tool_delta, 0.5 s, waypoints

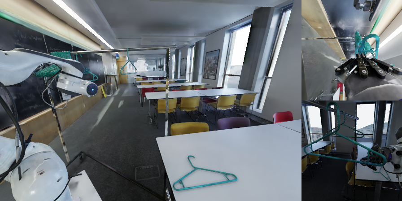R -598 88 799, -79 -4 61, 5 -100 0, 9. Camera 683, -1 28 96, 100 3 0

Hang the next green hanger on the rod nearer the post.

R494407298500503498491
